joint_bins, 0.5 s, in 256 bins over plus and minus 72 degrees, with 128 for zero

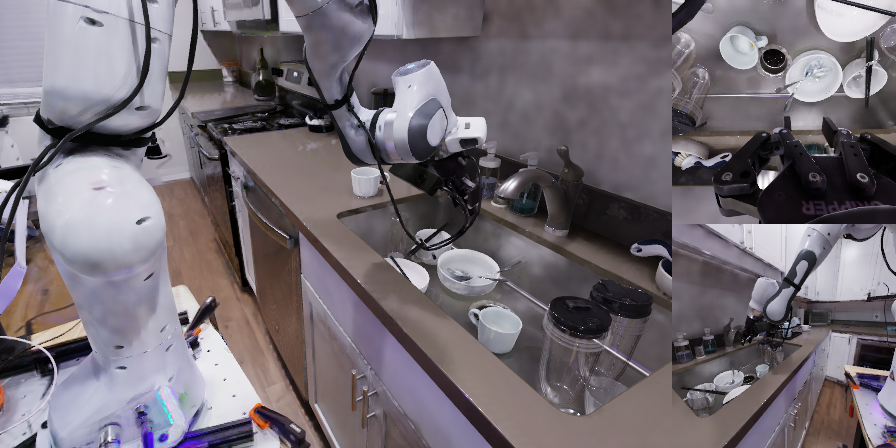R joints 1 18 -5 -125 -22 174 30, 675 -26 106, 48 -9 -87, 19 98 1, 44. Camera -16 -494 471, 52 72 -46, 81 -59 -2

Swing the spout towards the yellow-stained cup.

127 135 131 149 134 118 123 145
